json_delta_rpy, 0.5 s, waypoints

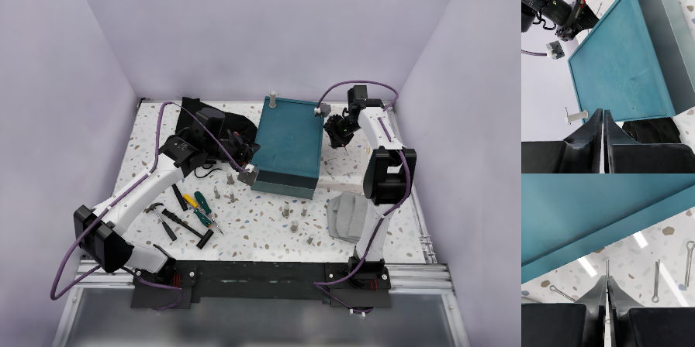R 446 -258 108, 25 40 -88, 83 -55 -1, 2. L 302 14 285, 22 -84 -49, -50 33 -80, 0. Camera -184 -15 979, 50 2 -87, 2 -100 -1

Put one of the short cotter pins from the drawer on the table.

{"right": {"position": {"x": -66.8, "y": 10.1, "z": 95.6}, "rotation": {"roll": -0.6, "pitch": -6.3, "yaw": -11.6}, "grip": 0.00}, "left": {"position": {"x": -0.1, "y": -0.1, "z": 0.1}, "rotation": {"roll": 0.0, "pitch": 0.1, "yaw": 0.1}}}
